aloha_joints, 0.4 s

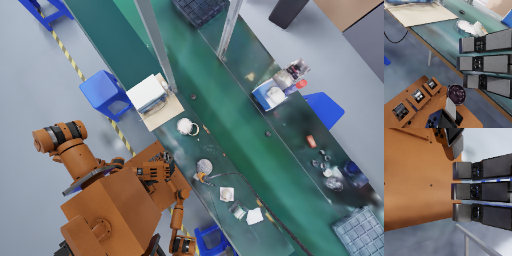R joints 103 -91 -143 -46 -47 -53 44, 72 81 -167, -16 -8 -98, -77 -61 18, 14, tips -134 -60 124, -112 -76 118, -91 -103 116, -69 -128 104. L joints -42 -81 -46 111 -22 17 -99, 167 71 25, 7 49 -87, 97 16 17, 34, tips -132 62 127, -140 111 123, -103 126 124, -80 152 113. Camera 424 53 1168, 5 8 -100, 81 -58 -1
[-0.733, -1.410, -0.807, 1.941, -0.388, 0.304, -1.723, 0.28, -0.132, 0.062, 0.127, -0.140, 0.111, 0.123, -0.103, 0.126, 0.124, -0.080, 0.152, 0.113, 1.803, -1.588, -2.503, -0.800, -0.814, -0.924, 0.763, 0.12, -0.134, -0.060, 0.124, -0.112, -0.076, 0.118, -0.091, -0.103, 0.116, -0.069, -0.128, 0.104]

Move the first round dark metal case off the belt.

[-0.809, -1.382, -0.789, 1.824, -0.373, 0.414, -1.793, 0.38, -0.132, 0.061, 0.128, -0.142, 0.114, 0.127, -0.113, 0.137, 0.127, -0.090, 0.162, 0.115, 1.800, -1.587, -2.507, -0.800, -0.817, -0.924, 0.761, 0.12, -0.134, -0.060, 0.124, -0.113, -0.076, 0.118, -0.090, -0.102, 0.116, -0.069, -0.127, 0.104]
